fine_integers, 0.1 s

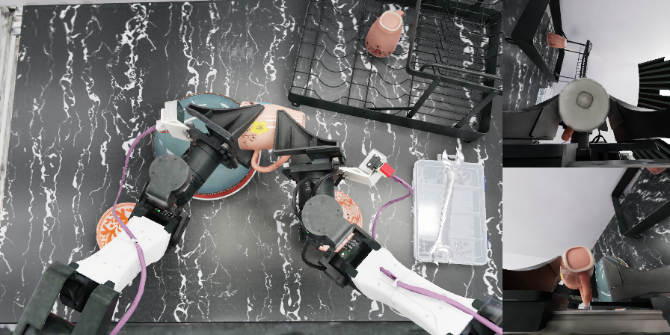R 398 -36 220, 100 -3 -4, -5 -33 -94, 90. L 413 27 214, 79 -62 -2, 16 18 97, 80. Camera 123 39 1025, 25 0 -97, -1 -100 0
39802,-3621,22033,-14818,10792,-14450,8976,41343,2678,21375,13553,8757,5196,7989

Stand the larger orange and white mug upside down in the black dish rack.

40184,-3139,22699,-14900,10570,-14284,4948,41301,2638,21597,13545,8690,5213,3856
